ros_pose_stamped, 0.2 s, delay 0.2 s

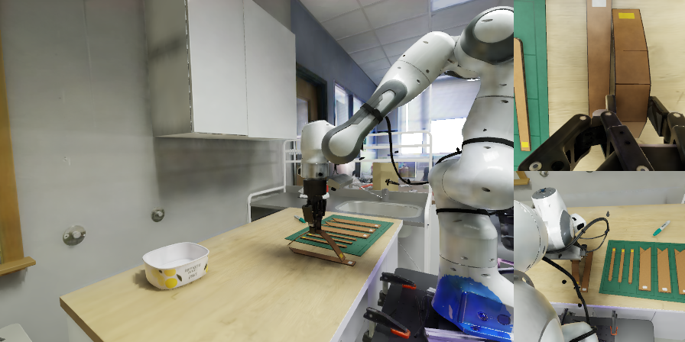R 384 42 108, 1 -1 -100, 1 100 -1, 33. Camera 49 797 362, 60 -80 -7, -80 -60 -4
pose: {position: {x: 0.3841, y: 0.0416, z: 0.1080}, orientation: {x: 0.003, y: 1.000, z: -0.003, w: 0.004}}
gripper: {position: 0.0333}

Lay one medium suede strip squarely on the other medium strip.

pose: {position: {x: 0.3940, y: 0.0075, z: 0.0707}, orientation: {x: 0.004, y: 1.000, z: 0.001, w: 0.001}}
gripper: {position: 0.0003}
